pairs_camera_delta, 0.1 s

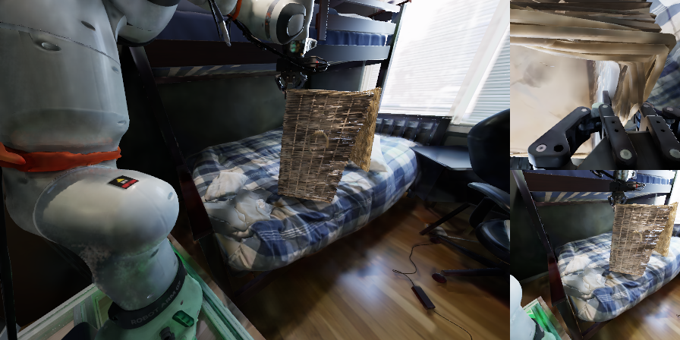R 157 -347 716, 7 57 82, -99 -9 14, 24. Camera 550, -9 -88 -46

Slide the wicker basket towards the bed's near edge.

position x=-26 y=-9 z=+34 rotation rx=+1.9 ry=+9.9 rz=+2.0 grip=-24
